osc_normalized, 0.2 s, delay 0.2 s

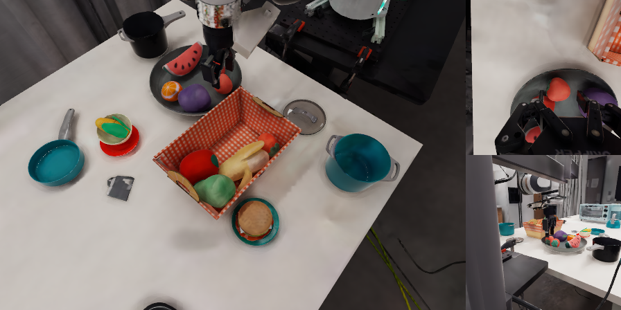R 435 -171 61, -1 0 -100, 100 9 -1, 66. Camera 811 119 550, -37 -26 -89, -56 83 0

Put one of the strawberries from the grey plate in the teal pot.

[0.002, 0.000, -0.033, 0.000, 0.000, 0.000, -0.50]
